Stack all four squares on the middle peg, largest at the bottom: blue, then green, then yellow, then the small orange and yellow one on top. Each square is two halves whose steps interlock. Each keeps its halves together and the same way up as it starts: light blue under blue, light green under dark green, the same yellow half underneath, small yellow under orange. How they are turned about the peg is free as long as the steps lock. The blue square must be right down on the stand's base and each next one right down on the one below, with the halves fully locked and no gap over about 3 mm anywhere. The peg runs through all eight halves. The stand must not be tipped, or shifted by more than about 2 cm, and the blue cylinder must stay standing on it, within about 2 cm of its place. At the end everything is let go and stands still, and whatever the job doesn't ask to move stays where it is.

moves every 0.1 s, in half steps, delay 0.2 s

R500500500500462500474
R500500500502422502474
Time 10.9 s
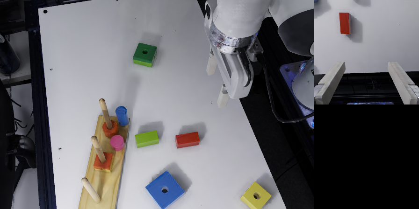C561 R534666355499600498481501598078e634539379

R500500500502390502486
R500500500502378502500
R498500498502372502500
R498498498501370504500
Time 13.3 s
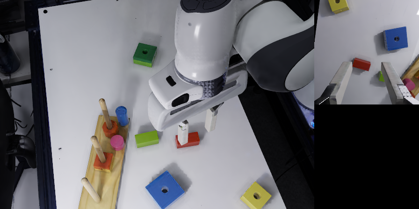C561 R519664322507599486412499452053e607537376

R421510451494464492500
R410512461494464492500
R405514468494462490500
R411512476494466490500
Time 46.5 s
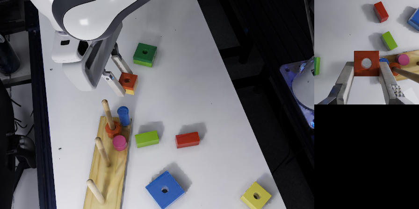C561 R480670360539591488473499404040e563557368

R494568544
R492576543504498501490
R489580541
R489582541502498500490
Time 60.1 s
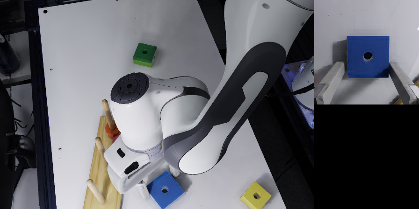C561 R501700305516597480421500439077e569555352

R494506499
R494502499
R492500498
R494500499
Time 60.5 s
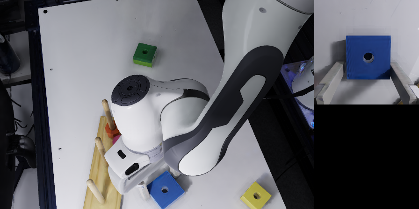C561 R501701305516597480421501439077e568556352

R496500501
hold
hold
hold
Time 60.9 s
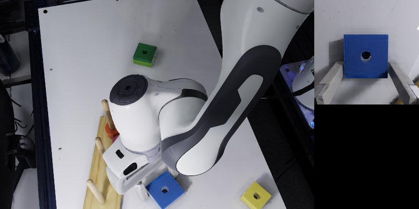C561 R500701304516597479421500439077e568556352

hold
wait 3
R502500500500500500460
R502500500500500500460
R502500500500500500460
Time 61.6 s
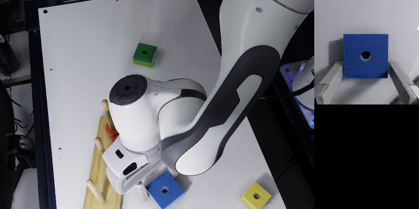C561 R500701304516597479421500439073e568556352

R502500500500500500460
R502500500500500500460
hold
hold
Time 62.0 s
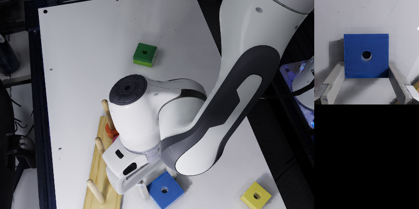C561 R500701304516597479421500439069e568556352

R504490501
R504480501
R505454503
R509426506
R498388510502486500490
R488360518502474502490
R463348529503462503490
R442350538503454505490
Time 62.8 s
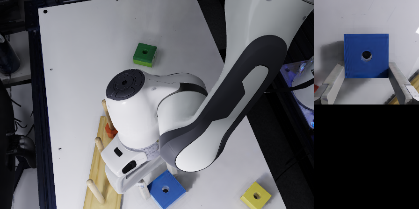C561 R501694303518596479423500436069e571554354

R422362544505450505490
R412374546505448505490
R404386546505448503490
R398392543507448504490
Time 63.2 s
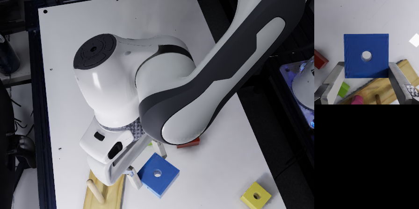C561 R494672306522596482439498420069e575549358

R390404543507450504490
R380414541508450502490
R387440538508456502490
R398464532508466502490
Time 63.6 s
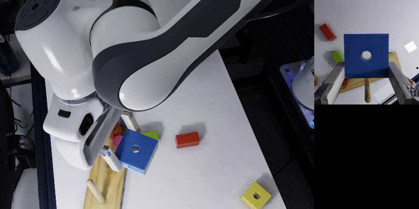C561 R482654312524596487463497407069e572551360

R414484528508474502490
R436494520510482502490
R449506519510488502490
R457510517510492502490
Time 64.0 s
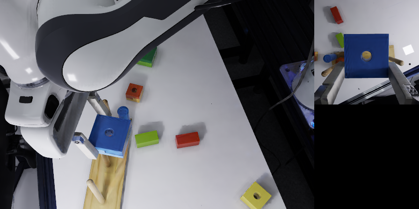C561 R470647315527596491480496402069e564557359

R463514518509494504490
R467514519509494504490
R471510518509496504490
R478510517509496504490
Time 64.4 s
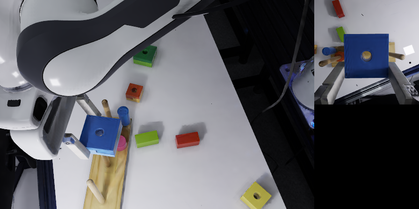C561 R466649316527596492484497401069e560561358

R480512516509498504490
R482514516507498504490
R482512514507498504490
R482508514507500504490
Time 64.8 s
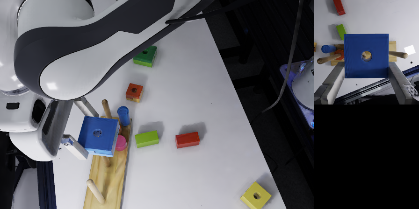C561 R465651316527596493485497401069e558563358

R483504513509500506490
R481500512509500506490
R481498512509500506490
R481498512509500506490
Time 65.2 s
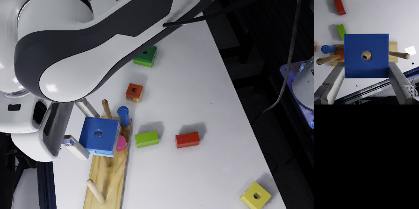C561 R465652317528596493486497401069e558564358

R484500509507500506490
R489502504
R494502501
R497502497
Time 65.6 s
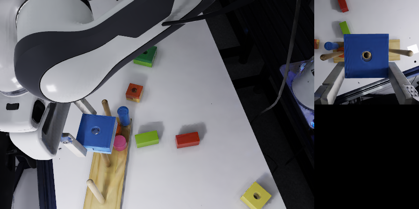C561 R463652318526596496487499401069e557564358

hold
hold
hold
hold
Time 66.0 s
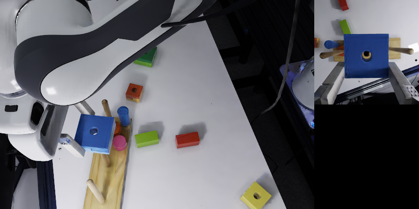C561 R462652318525597497486500401069e557564358

hold
R502504500
R502508500
R502512500
R502516498
R502514498
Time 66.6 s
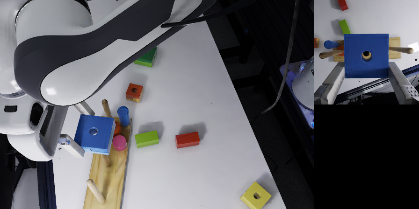C561 R462652318525597497486500401069e557564357

R504510499
R504504501
R504502501
R504500501
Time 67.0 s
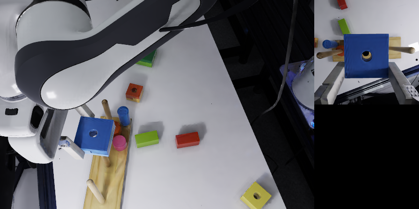C561 R462654318525597497486500401069e556565357

R504500501
R504500501
R504500501
R504500501
R503500503
R503500503
R503500503
R503500503
R503500503
R503500503
R503498503
R504496501
R504496501
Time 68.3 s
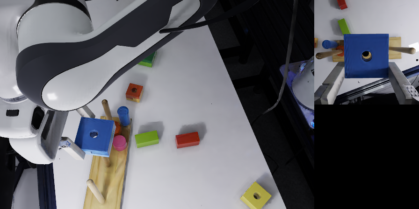C561 R462655318525597497486500401069e556565357

R504496501
R502496500
hold
hold
hold
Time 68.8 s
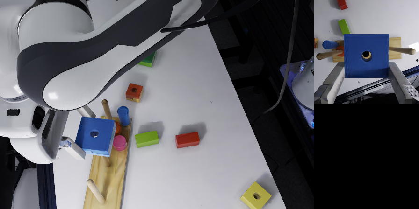C561 R462654318525597497486500401069e557565357

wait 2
R500504502
R500508502
R498516502
R498524502
R498532502
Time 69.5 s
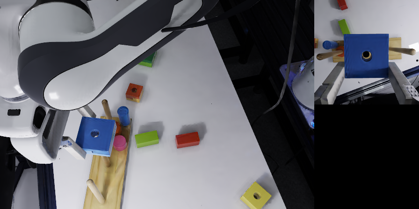C561 R463655318525597497486500401069e557564357

R496540501
R496548501
R494554501
R494574501
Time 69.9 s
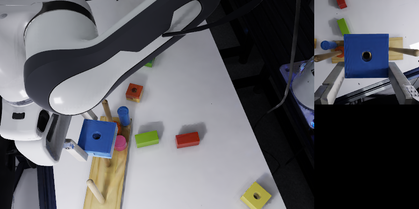C561 R463658318525597497486500401069e557565357

R492592500
R492606500
R490612500
R490604498
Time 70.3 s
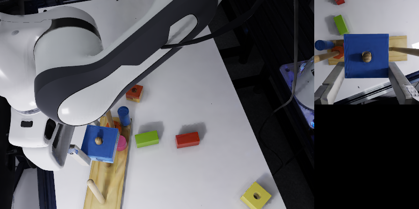C561 R463667318524597497485500401069e556566357

R490596498
R488584497
R488572497
R489560495
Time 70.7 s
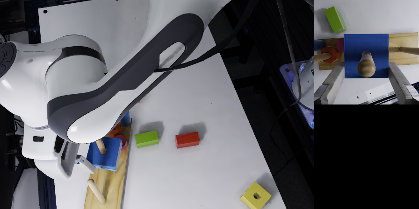C561 R463681319525597497484501401069e552571356

R489552495
R489544495
R489538495
R490534498
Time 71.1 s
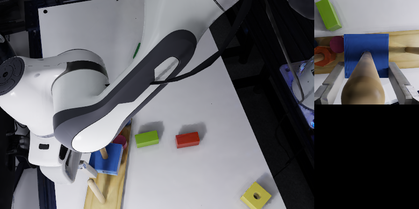C561 R463689319525597497484501401069e550574356

R490530498
R490530498
R490532498
R492528498
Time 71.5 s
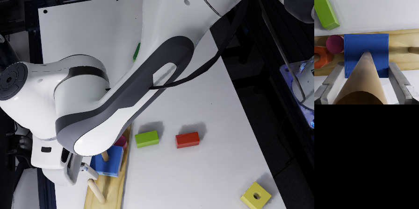C561 R463693319525597497484501401069e549576355

R493524496
R493520496
R491516496
R490514498
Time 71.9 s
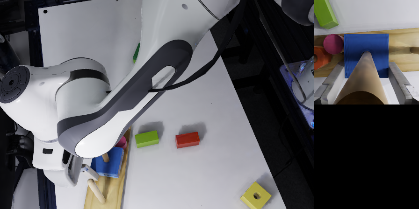C561 R463695319525597497484501401069e548577355

R490514498
R490512498
R490510498
R490504498
R490500498
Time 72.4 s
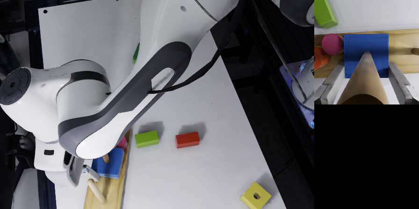C561 R463696318525597497486501401069e548577355

R494500499
hold
hold
hold
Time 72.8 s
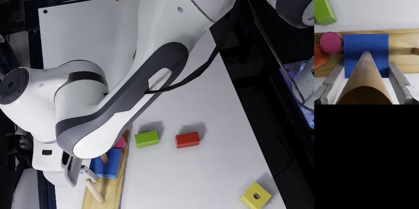C561 R462697318525597496486500401069e547578356

hold
hold
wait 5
R504500501500500498514
R502500500500500498510
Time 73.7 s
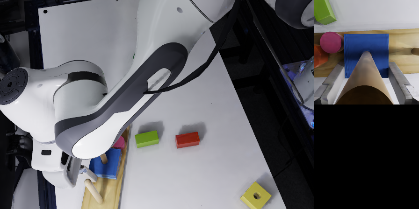C561 R461697318525597496486500401069e547579355

R502500500500500498508
hold
hold
hold
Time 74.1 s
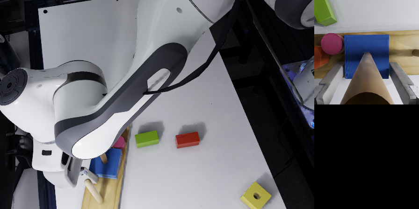C561 R462697318526596497486500401077e547579355

R498490500
R496480501
R491454504
R488430508
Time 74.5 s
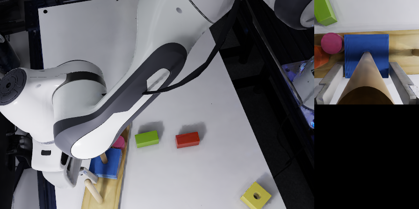C561 R462696318526596497486500401077e547579355

R476404523500514500500
R466384540498526500500
R466386560498540498500
R471396573497550497500
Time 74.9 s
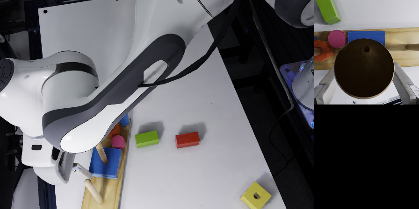C561 R459688319526596497485501401077e547578357

R489420577495554495500
R505438577495554495500
R514458556495542495500
R531466554495542497500
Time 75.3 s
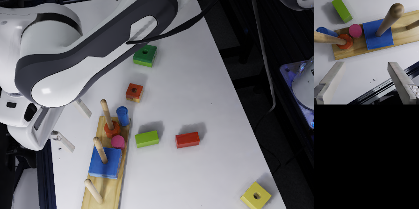C561 R453674332525596492465501406077e548575362

R546472558495546497500
R549476548495540497500
R555476557494544499500
R560478563492546498500
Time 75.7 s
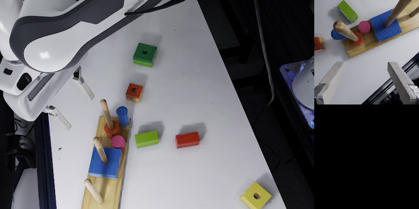C561 R453671342526596487448502415077e550571367

R556482552494542501500
R561484557494544501500
R564488560494548501500
R559488548494542501500
